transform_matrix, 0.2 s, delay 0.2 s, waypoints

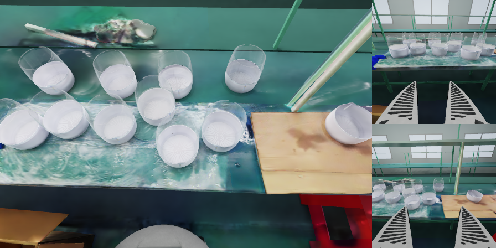R 121 -343 414, 94 -2 -35, -2 -100 -2, 119. L 171 254 150, 91 -8 -40, -9 -100 0, 74. Base. Camera 360 -144 747, 46 -1 -89, -2 -100 -1
right matrix: 0.352 -0.024 0.936 0.121 -0.025 -1.000 -0.017 -0.343 0.936 -0.017 -0.352 0.414; gripper: 0.119
left matrix: 0.403 -0.090 0.911 0.171 -0.038 -0.996 -0.082 0.254 0.914 -0.002 -0.405 0.150; gripper: 0.074
base: 0.000 0.000 0.000

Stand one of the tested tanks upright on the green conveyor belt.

left matrix: 0.398 -0.283 0.872 0.211 -0.114 -0.959 -0.259 0.231 0.910 0.004 -0.414 0.147; gripper: 0.073
